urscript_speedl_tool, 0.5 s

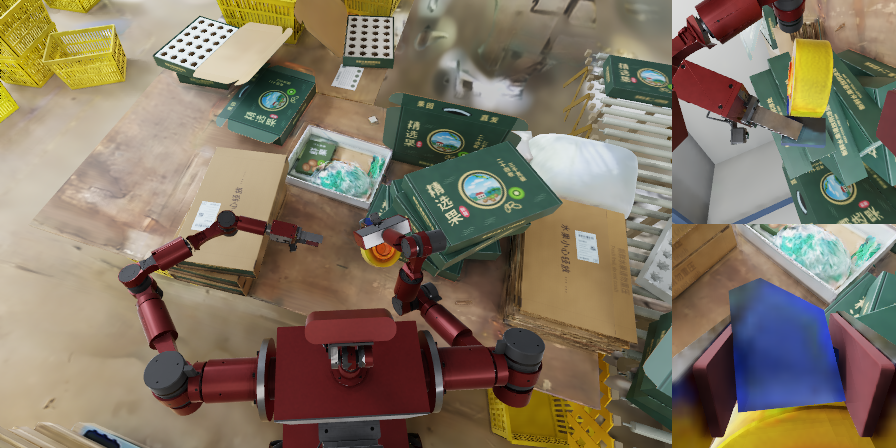R 108 1030 599, -27 71 65, 92 -1 39, 37. L -66 1013 527, 96 23 -14, -17 92 34, 92. Camera 1389, 0 86 50, 100 0 0

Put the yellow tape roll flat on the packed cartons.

speedl(in_tool([0.037, -0.006, 0.041, 0.24, 0.15, -0.20]), a=5) # right
rq_move(255) # right
speedl(in_tool([0.000, 0.013, 0.138, -0.31, -0.77, -0.28]), a=5) # left
rq_move(1) # left
